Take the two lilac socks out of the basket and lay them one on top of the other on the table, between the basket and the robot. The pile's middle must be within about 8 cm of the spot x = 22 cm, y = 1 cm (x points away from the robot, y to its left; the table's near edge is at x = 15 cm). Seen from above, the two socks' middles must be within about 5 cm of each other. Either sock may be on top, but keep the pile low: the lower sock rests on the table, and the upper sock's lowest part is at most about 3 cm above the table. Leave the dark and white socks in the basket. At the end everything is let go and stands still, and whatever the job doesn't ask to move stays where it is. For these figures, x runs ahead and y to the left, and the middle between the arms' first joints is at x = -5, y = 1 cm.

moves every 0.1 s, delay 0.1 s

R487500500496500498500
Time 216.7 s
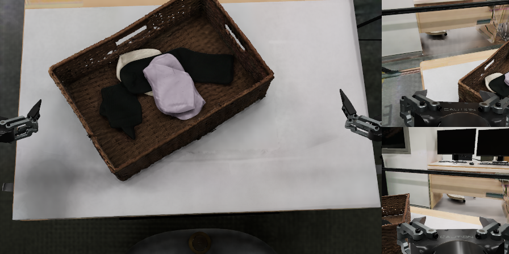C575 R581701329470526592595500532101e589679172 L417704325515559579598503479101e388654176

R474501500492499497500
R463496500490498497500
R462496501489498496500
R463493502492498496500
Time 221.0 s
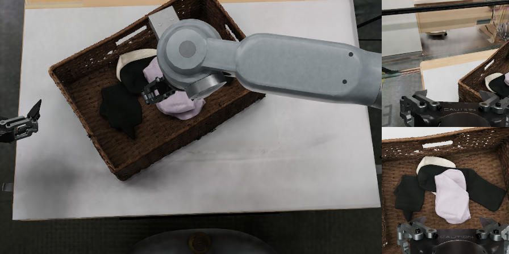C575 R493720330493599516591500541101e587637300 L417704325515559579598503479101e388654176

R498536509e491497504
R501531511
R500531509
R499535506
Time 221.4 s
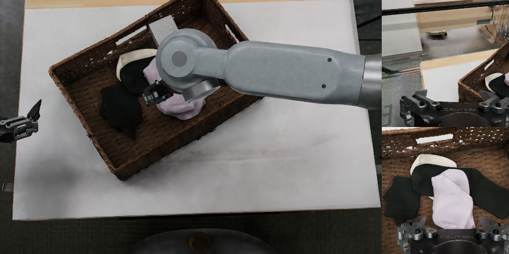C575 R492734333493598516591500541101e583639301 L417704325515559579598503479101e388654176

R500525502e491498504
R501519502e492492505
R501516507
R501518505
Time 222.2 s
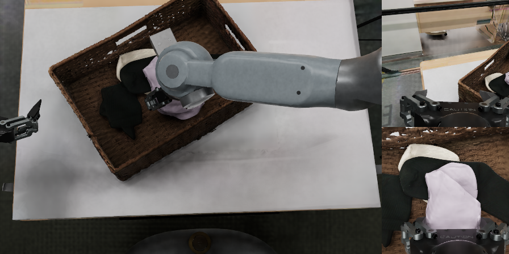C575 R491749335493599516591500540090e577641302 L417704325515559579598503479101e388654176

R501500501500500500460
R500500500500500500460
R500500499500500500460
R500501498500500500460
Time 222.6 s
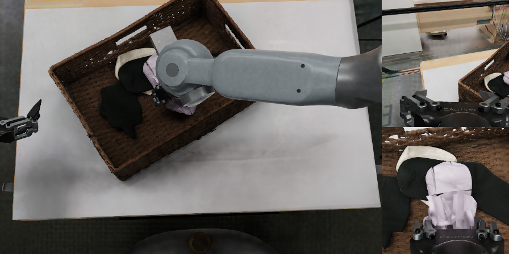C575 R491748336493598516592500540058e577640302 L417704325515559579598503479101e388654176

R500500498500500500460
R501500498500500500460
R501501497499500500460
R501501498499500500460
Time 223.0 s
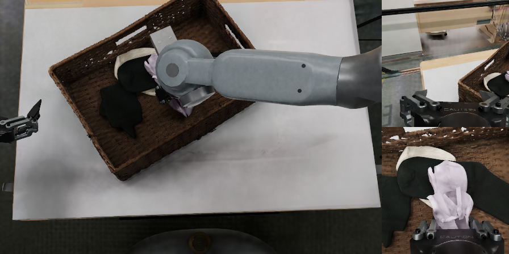C575 R491748336493598517592499540044e577640302 L417704325515559579598503479101e388654176

R501501498499500500460
hold
R500488499
R500476499
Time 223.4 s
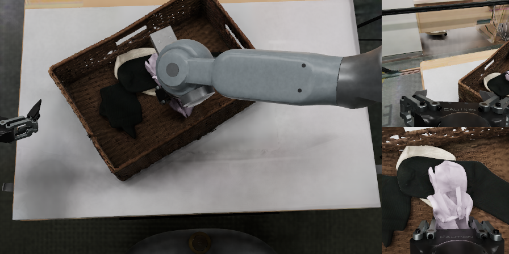C575 R491748335493599516592500540043e578639302 L417704325515559579598503479101e388654176

R499459502
R499450502
R498445503
R498445503e507465504
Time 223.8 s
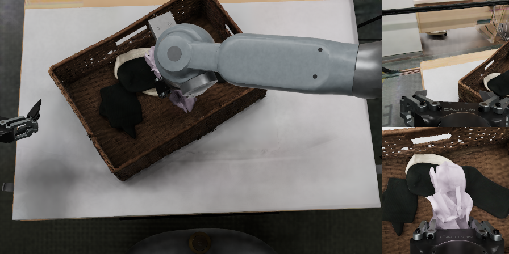C575 R492732335494599515592500540042e581631304 L417704325515559579598503479101e388654176

R498445503e507464503
R500445504
R500467503
R499488503
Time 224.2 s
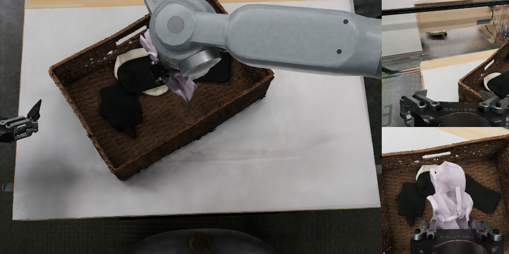C575 R491712335493599515592500540042e583619305 L417704325515559579598503479101e388654176

hold
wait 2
R506499489501500499490
R511499477501500498490
R514499468501500497490
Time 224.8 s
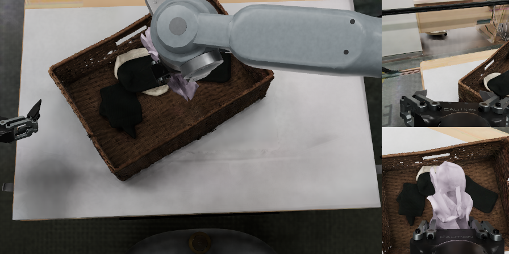C575 R493710332494599516592499540042e585618304 L417704325515559579598503479101e388654176

R514498467
R513498468501499498490e508488497
R514499468501499497490e505486498
R514498467501499497490
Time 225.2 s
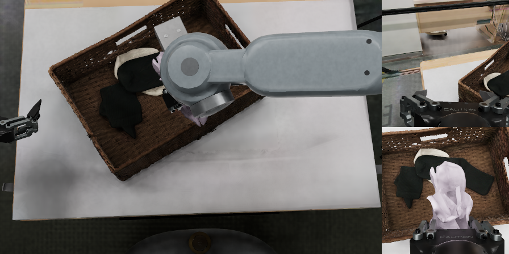C575 R499710320498598517592495539042e589616303 L417704325515559579598503479101e388654176

R515499466500500497490
R514499466501500497490
R515499467501500497490
R515499466501499497490e500488500
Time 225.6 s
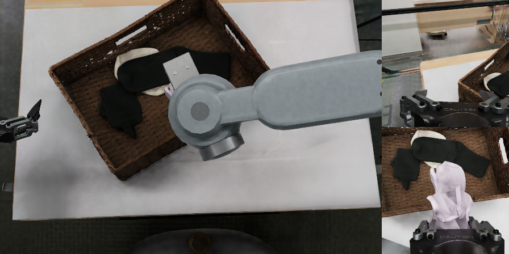C575 R505710306503598519592490538042e591613302 L417704325515559579598503479101e388654176

R515502467501500497490e497487501
R514505467501499497490
R514507467500499497490
R511516471500499497490
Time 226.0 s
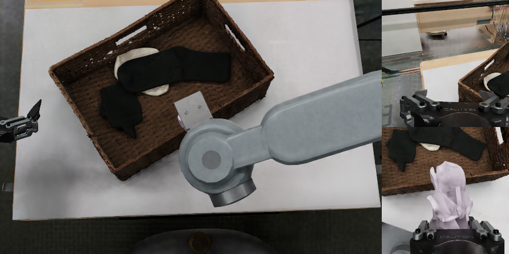C575 R512711293507598520592486537042e589611302 L417704325515559579598503479101e388654176

R509524476e483501507
R510527477500500498490e480499508
R507529489501500497490
R502534495500499497490
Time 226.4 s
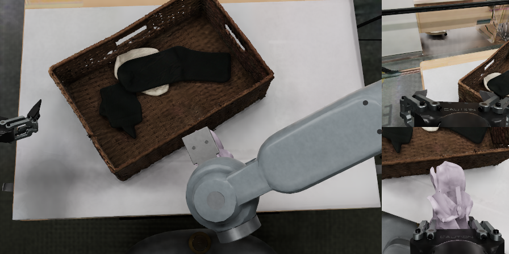C575 R516721284510597521591483537042e584613304 L417704325515559579598503479101e388654176

R501536500500500497490
R500534501
R499530502
R500525502501501499490e486511503
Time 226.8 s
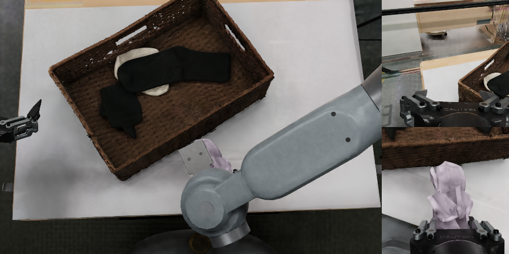C575 R516734284513597521590480538042e578621306 L417704325515559579598503479101e388654176

R500520502e486507503
R499513502
R499510503
R498510502
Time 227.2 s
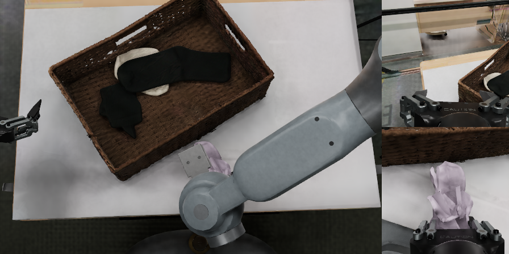C575 R516741284514597521591479537042e575624306 L417704325515559579598503479101e388654176

R499510502
R499508502
R499507502
R498508502
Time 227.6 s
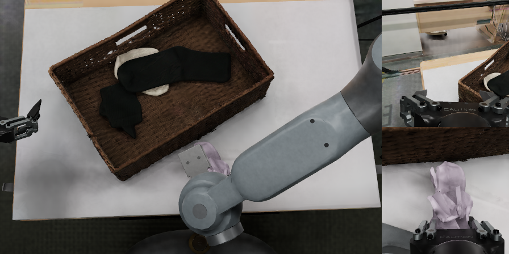C575 R516745285514597521591479537042e574626306 L417704325515559579598503479101e388654176

R499508502
R499505502
R499502501
hold
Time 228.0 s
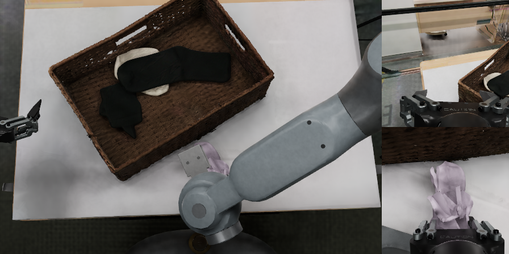C575 R516747285514597521591479537042e573628306 L417704325515559579598503479101e388654176

hold
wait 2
R499501500500500500514
R500501500500500499509
R500501500500500500517
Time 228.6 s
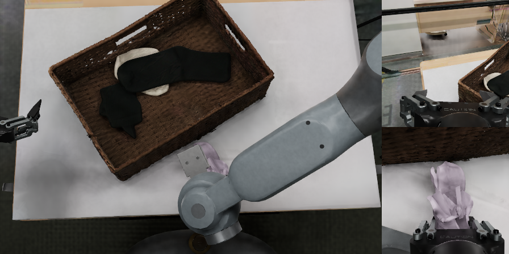C575 R516747285514597522591479537042e573628306 L417704325515559579598503479101e388654176

R500500500500500500510
R501501500500500500516
R501501500500500500511
R500501500500500500516
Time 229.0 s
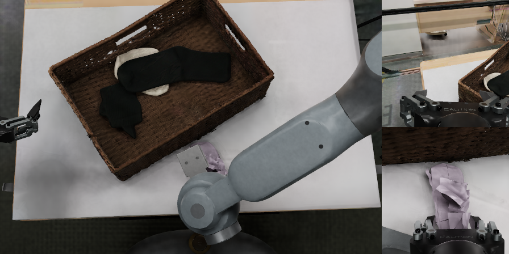C575 R516748285514597522590479537064e573628306 L417704325515559579598503479101e388654176

R500501500500500500511
R500501500500500500516
R500501501500500500512
R500486499500500500513
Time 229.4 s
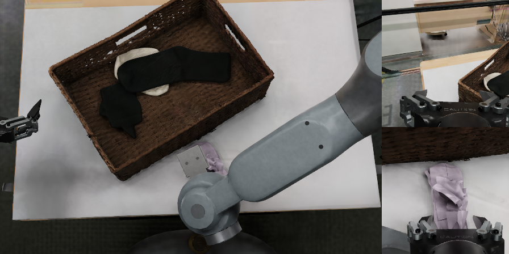C575 R516748285514597522590479537082e573627306 L417704325515559579598503479101e388654176

R501471497500500500508
R500454496500500500512
R500445495500500500509
R498441498500499501506e515467498
